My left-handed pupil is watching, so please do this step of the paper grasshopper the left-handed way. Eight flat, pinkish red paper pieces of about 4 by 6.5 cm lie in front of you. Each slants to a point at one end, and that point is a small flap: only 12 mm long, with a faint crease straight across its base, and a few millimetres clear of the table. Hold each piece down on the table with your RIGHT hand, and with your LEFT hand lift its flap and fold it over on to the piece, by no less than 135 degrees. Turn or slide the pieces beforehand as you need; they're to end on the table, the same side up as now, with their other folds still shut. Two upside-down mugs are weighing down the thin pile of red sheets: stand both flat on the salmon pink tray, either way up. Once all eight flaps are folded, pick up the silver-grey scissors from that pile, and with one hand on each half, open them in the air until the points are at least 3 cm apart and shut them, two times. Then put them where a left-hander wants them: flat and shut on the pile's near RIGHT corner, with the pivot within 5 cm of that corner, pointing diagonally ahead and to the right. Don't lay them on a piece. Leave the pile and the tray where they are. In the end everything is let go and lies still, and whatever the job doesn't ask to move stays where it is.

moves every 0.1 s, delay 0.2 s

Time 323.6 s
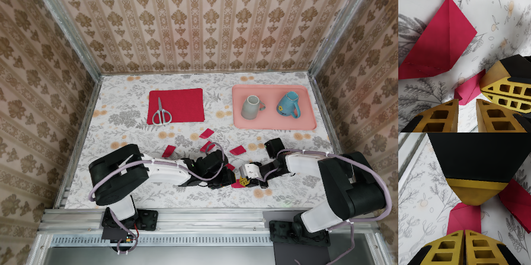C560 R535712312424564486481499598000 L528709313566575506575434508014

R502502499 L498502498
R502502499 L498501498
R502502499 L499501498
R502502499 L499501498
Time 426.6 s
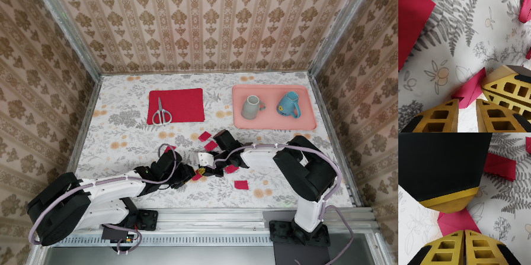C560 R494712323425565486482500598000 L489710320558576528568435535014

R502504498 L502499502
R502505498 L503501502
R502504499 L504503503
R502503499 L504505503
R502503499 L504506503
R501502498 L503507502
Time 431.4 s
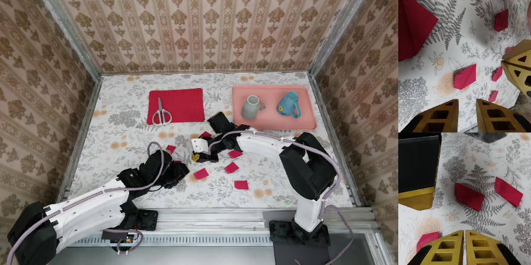C560 R486696333424563482470491595000 L482699319559571537560430538014

R483523484490479491500 L460513496495477505500
R483519489492483493500 L466513496496480505500
R487521486491483493500 L472512498497480504500
R493523482489484491500 L477516499497481505500
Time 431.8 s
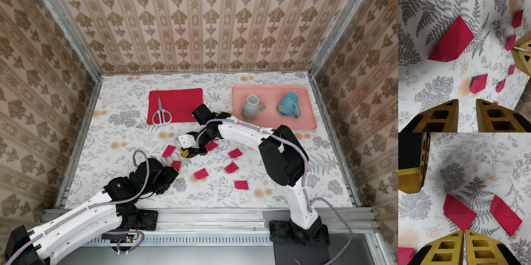C560 R475698336430564469452490587000 L472700317551572546552431550014

R489522486490485492500 L478517499498481504500
R495523482489487491500 L481512502499483503500
R504526477488491490500 L487510507500486502500
R509528476488494490500 L491510510501489502500
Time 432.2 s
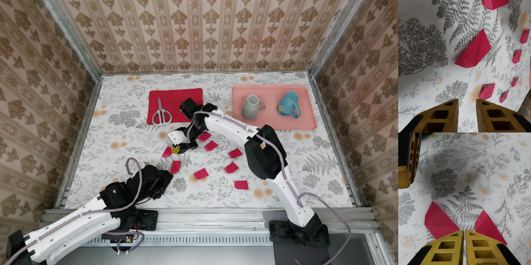C560 R467698339435565461441488579000 L467704315544575550547433558014

R512530477488497491500 L495511511501492501500
R509530481490498492500 L499508512502494500500
R508529482490498493500 L501502512503495499500
R508531482490499493500 L504499512503496498500
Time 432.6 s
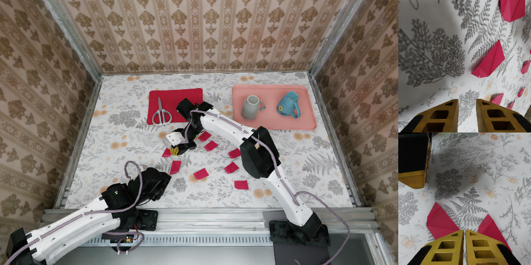C560 R467699338438566457436490577000 L464708315538577551545436563014

R508533482490499492500 L505500513503497498500
R508535483490499492500 L504502513503498499500
R506531485491499494500 L504501511503499499500
R506530485492499494500 L506498508503500498500
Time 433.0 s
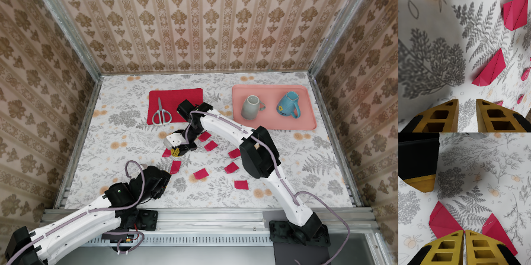C560 R468700337439566456436492576000 L464710317536577553543436564014

R506530485492499494500 L506496506503500497500
R505528486492499494500 L504497505503500498500
R505526486492499494500 L503498504
R505526486492499494500 L503497504
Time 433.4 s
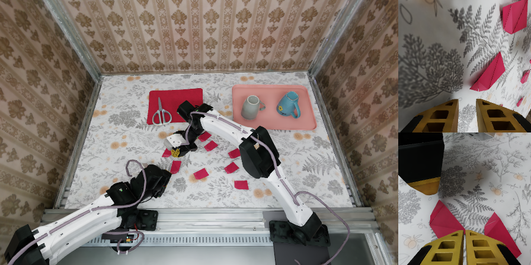C560 R468701337439566456436492576000 L464710318536577553542436564014

R505523487493499494500 L503497504
R504516489494499496500 L501498503
R503507493496500497500
R502500496
